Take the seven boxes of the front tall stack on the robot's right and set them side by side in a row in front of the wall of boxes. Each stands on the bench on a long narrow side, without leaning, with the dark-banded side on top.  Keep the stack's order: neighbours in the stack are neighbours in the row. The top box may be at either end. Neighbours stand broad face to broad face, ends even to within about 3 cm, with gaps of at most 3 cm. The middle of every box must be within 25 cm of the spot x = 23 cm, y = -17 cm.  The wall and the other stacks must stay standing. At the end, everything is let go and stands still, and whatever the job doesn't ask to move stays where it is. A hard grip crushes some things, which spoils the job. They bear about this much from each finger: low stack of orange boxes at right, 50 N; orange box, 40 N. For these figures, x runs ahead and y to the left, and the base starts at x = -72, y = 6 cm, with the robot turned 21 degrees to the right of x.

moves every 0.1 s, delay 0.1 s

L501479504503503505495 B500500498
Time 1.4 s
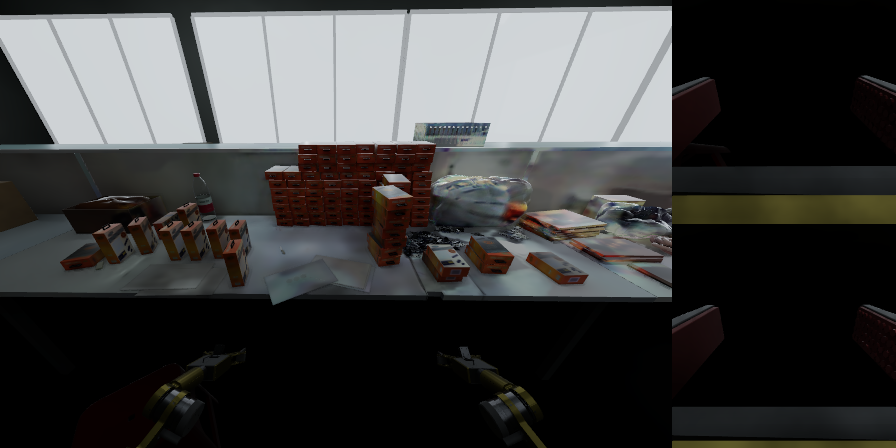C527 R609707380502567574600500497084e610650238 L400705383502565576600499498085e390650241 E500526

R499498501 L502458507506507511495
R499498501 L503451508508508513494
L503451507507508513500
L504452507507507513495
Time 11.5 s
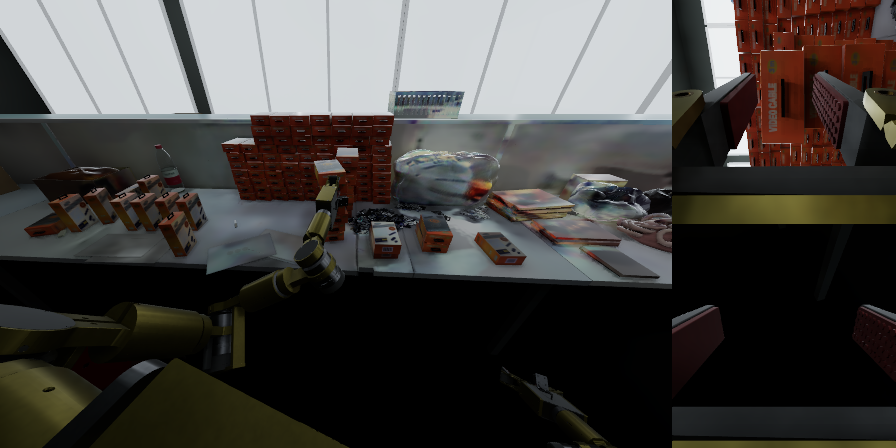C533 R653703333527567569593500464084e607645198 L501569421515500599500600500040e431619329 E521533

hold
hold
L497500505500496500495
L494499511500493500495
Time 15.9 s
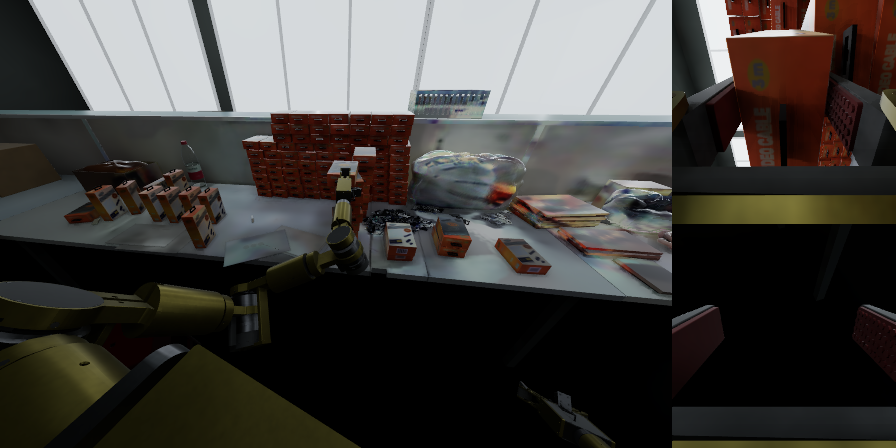C533 R655704318533567566589500455084e597646189 L506570433508499600499600501048e438614339 E525533

L500500500500500500492
L499495500500500500493
L500488500500500499494
L496481500500509500495
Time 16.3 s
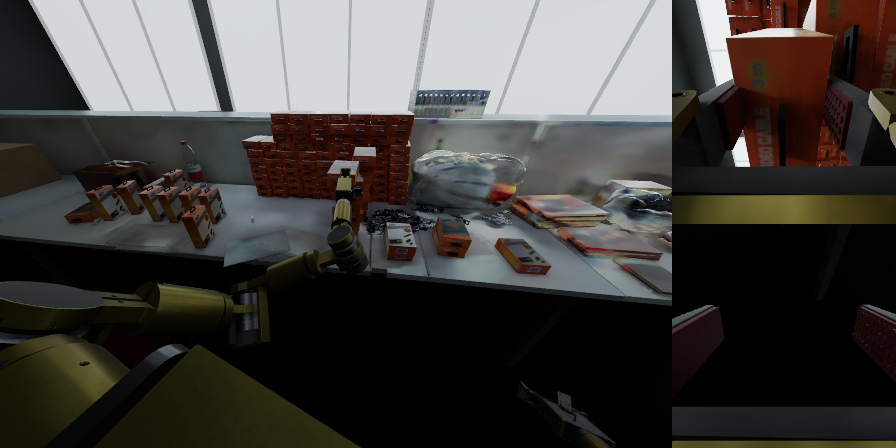C533 R655704318533567566589500455084e597646189 L506569434508500600500600500043e436613340 E525533

L492474500500517500495
L483477502501518500506
L479482503501518500500
L476484504500518500500
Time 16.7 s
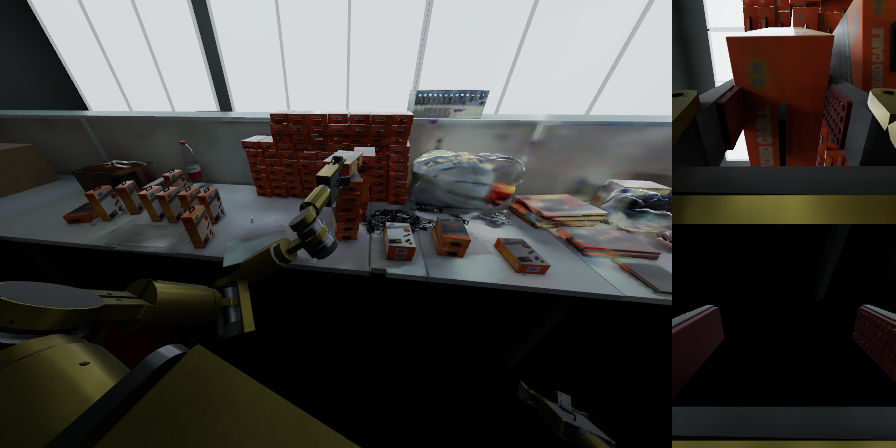C533 R655704318533567566589500455084e597646189 L502559434530499595500600501043e422613345 E525533

L476483504500519500500
L485490503500510500500
L493498502
hold
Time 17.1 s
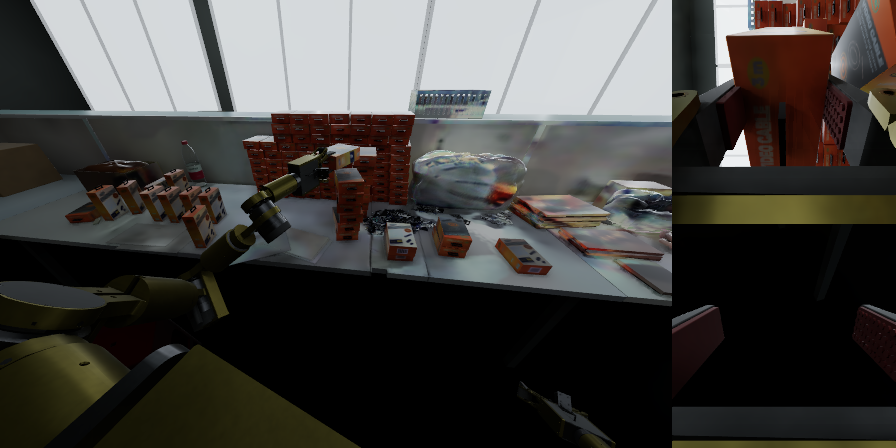C533 R655704318533567566589500455084e597646189 L494554436548499588500600500043e401611349 E525533

L501502499
hold
hold
hold
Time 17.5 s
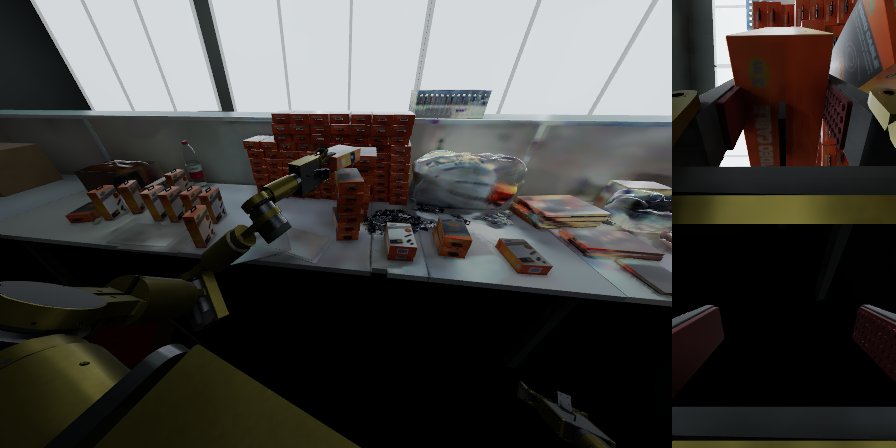C533 R655704318533567566589500455084e597646189 L495555436549500587500600500043e401611349 E525533

hold
L498501504e499499500
L490504517497498498500e498499500
L478508532494495496500e499499500
L465511546492493493500e498500499
L452516556490492490500e497501498
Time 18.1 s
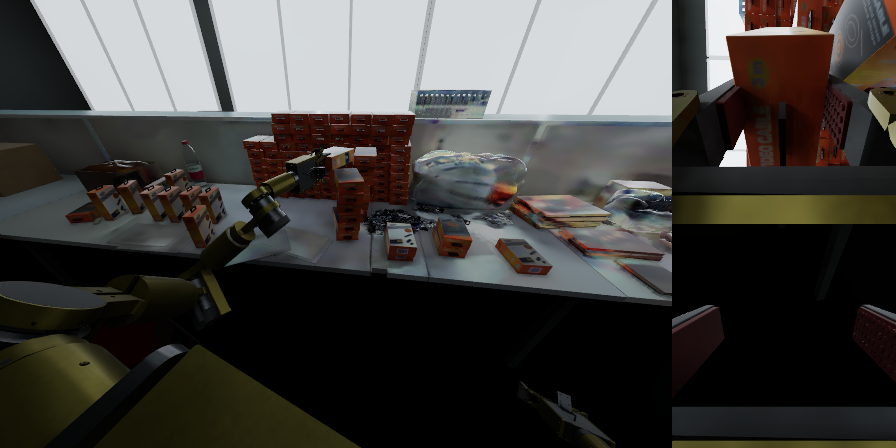C533 R655704318533567566589500455084e597646189 L488557445545503589504600494043e401611349 E525533

L440522562487490487500e497501498
L428528565485489483500e498500498
L419533564485488479500e498501497
L412541559485488475500e498502496
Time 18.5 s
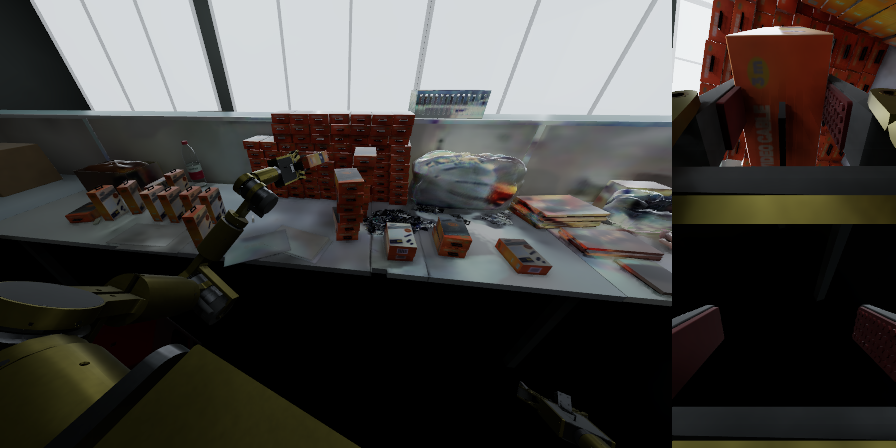C533 R655704318533567566589500455084e597646189 L461568472533513594528593477043e399611348 E525533

L409547551485488472500e499503496
L408552542486487469500e500502496
L412555532487487467500e501503496
L418558523489487466500e502503496
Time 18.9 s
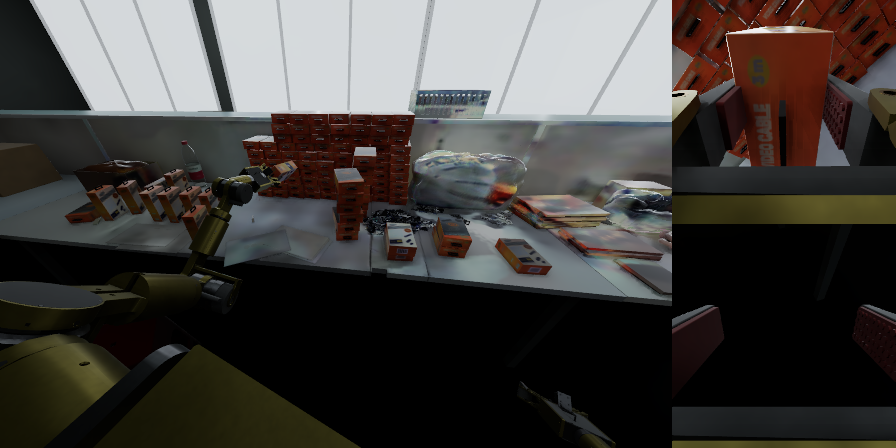C533 R655704318533567566589500455084e597646189 L423589493523522595568566468043e399612346 E525533

L428557515491487467500e503503496
L440556508492488469500e503503496
L451550503494489473500e503503497
L463542499496491478500e503503497
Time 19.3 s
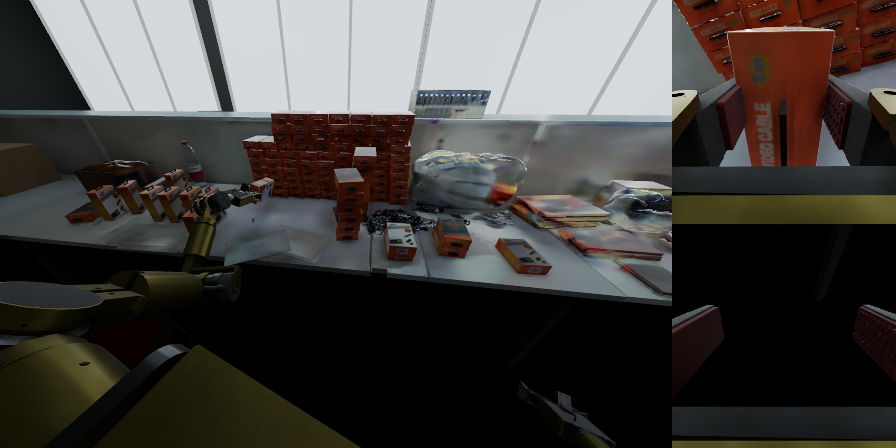C533 R655704318533567566589500455084e597646189 L395613499517526595595522477043e400613345 E525533

L475531498497493483500e503502498
L486518499498496490500e502501499
L495506500500498496500e501500500
hold
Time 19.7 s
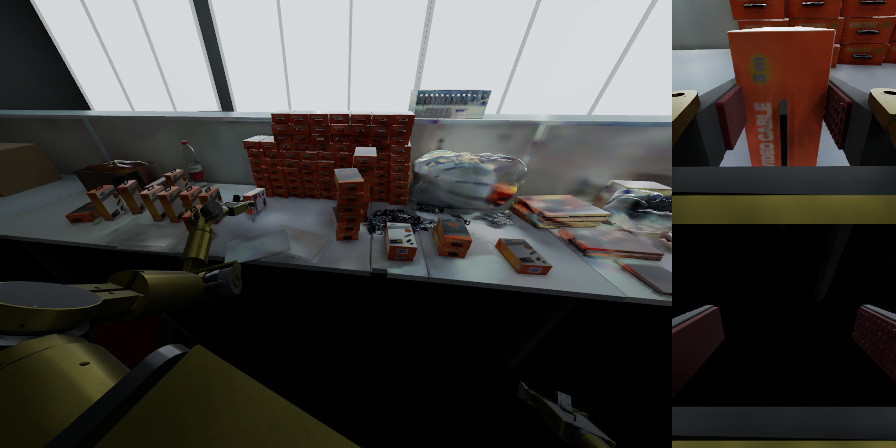C533 R655704318533567566589500455084e597646189 L386625498514526595599501485043e401614344 E525533

hold
hold
hold
L500505502504500500500
L499511504508501499500
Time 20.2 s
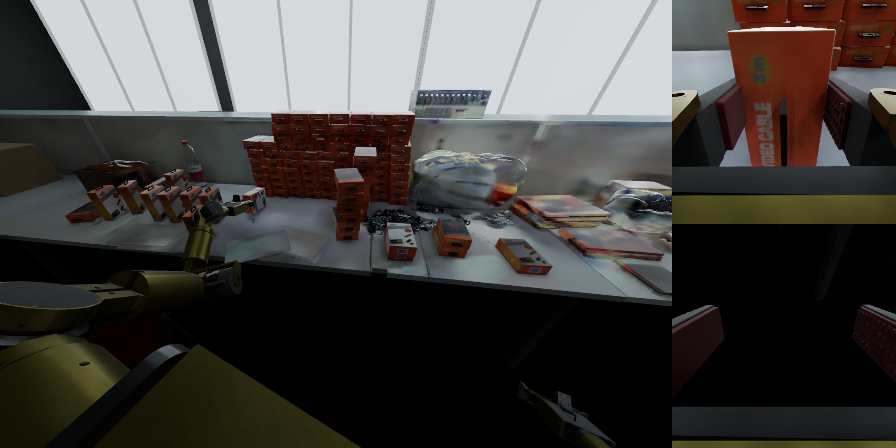C533 R655704318533567566589500455084e597646189 L386624499514524596599500485043e400614343 E525533

L499516503509501499500
L497515503509500499500
L498513501505500499500
L497510500
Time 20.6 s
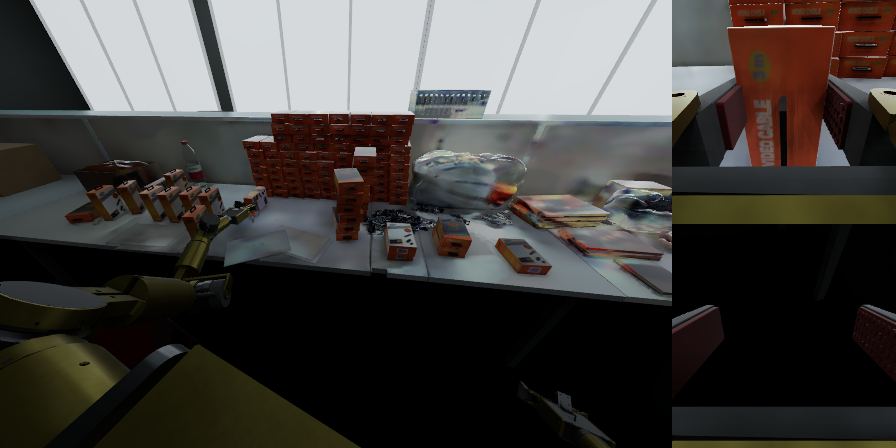C533 R655704318533567566589500455084e597646189 L386630500516511598599500484043e393617340 E525533

L498507500
L499504500
L500502500500499500514
L500501500500499500510
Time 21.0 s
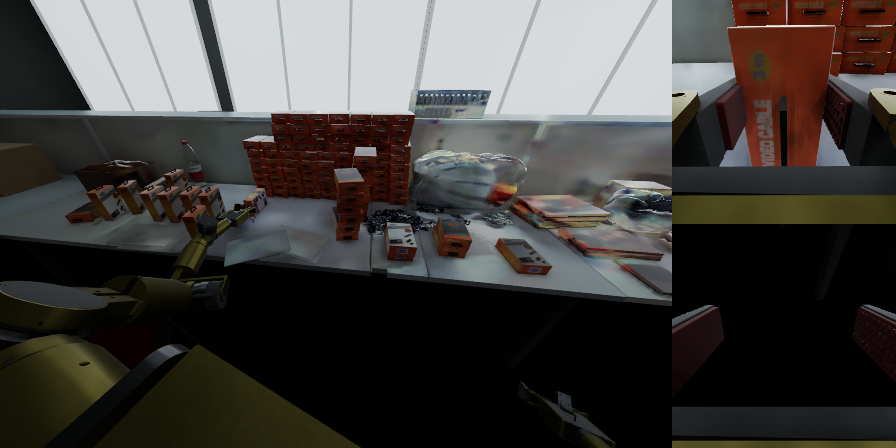C533 R655704318533567566589500455084e597646189 L385632500515510598599500485044e391616340 E525533

L501500499500500500506
hold
L497487480
L494474460
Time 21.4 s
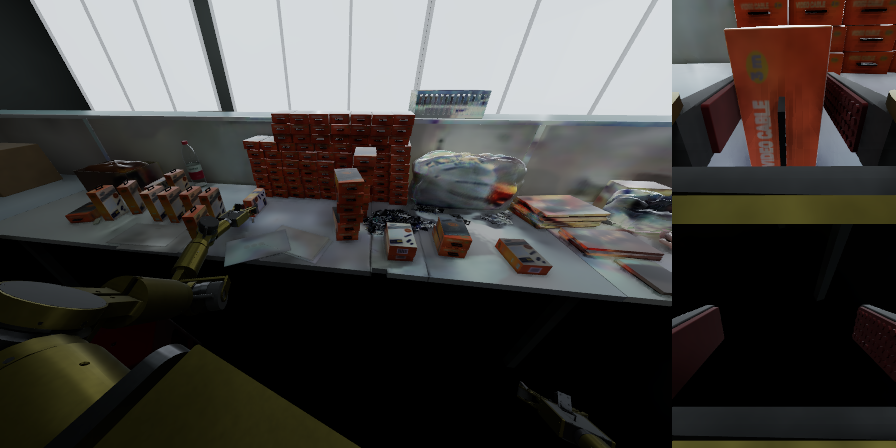C533 R655704318533567566589500455084e597646189 L385630499515510598599500485052e392618338 E525533

L492473451500500502495
L492471451500500501495
L507471455500500500492
L522470460500499500494
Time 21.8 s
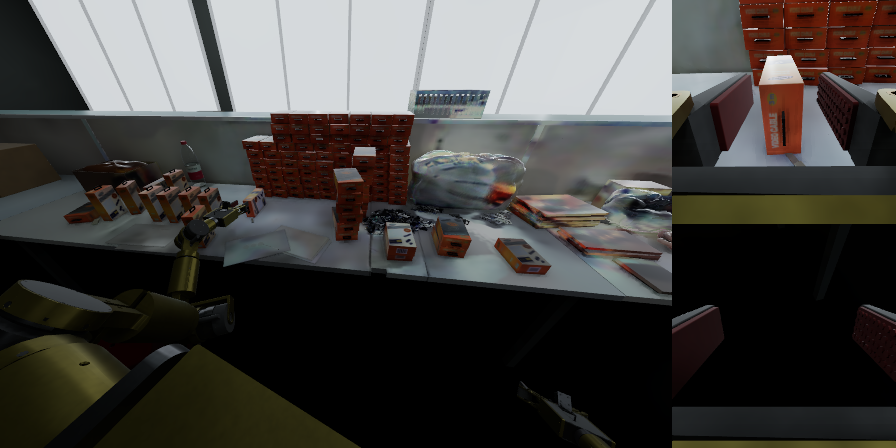C533 R660703321532567567590500457084e604645190 L386616478514510598599501486046e405628325 E525533

L535469470500499500495
L543468479
L547467487
L548468492
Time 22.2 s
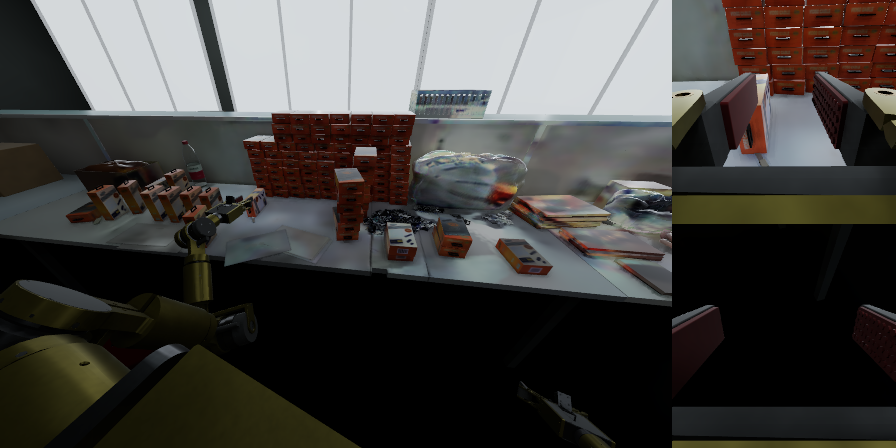C533 R660703320532567567590500456084e604645190 L401604466513511599599501487040e422631321 E525533

L528481497
L508494499
hold
hold
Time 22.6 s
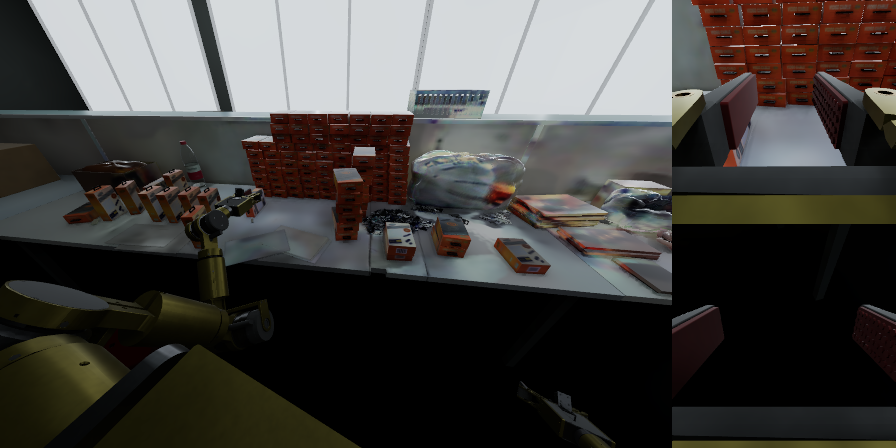C533 R660703320532567567590500457084e604645190 L411596465513510599599501486040e432628322 E525533

hold
L502501500500501501500e498501500
L510501501499502505500e498501500
L521503501498503510500e498501500
L532503501498504515500e498502499
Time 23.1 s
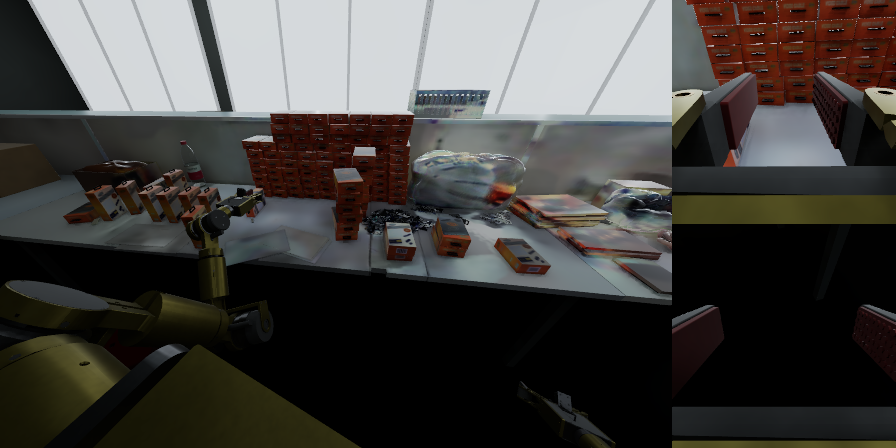C533 R660703320532567567590500457084e604645190 L414597465515512598599505485040e431628322 E525533

L540504499498505519500e498503499
L547505497499507522500e498503499
L553504495499508525500e497503499
L557503491500507527500e497503499
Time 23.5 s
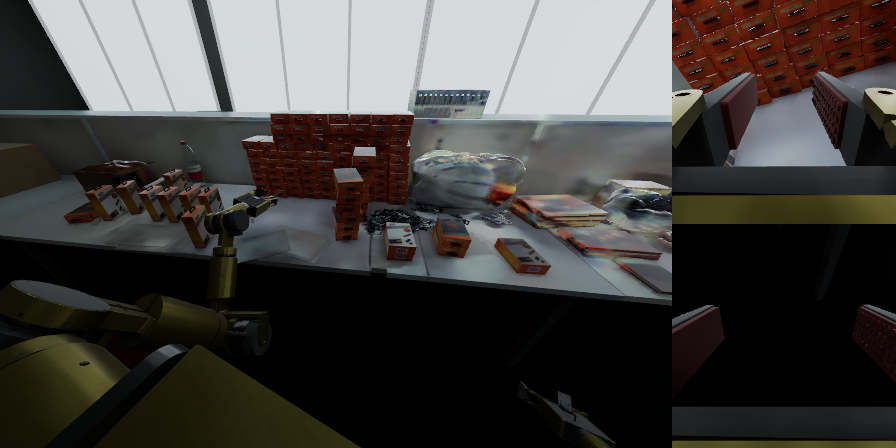C533 R660703320532567567590500457084e604645190 L432599465518520596591534476040e430629322 E525533

L559500487503507529500e499504498
L561498482504508529500e500504498
L563495478505508529500e500503499
L563491473508508528500e501503498
